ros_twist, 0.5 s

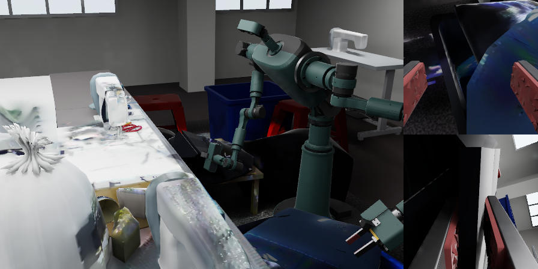R 222 -468 -220, 7 -98 -19, -34 -20 92, 11. L 230 801 -11, 71 -21 -67, -29 -96 0, 51. Camera 1003 1614 712, -32 -88 -34, -94 34 0

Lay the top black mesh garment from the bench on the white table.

right_twist: {linear: {x: 0.002, y: -0.002, z: 0.010}, angular: {x: -0.06, y: -0.01, z: 0.00}}
right_gripper: {position: 0.000}
left_twist: {linear: {x: 0.000, y: 0.000, z: 0.000}, angular: {x: 0.00, y: 0.00, z: 0.00}}
left_gripper: {position: 0.051}
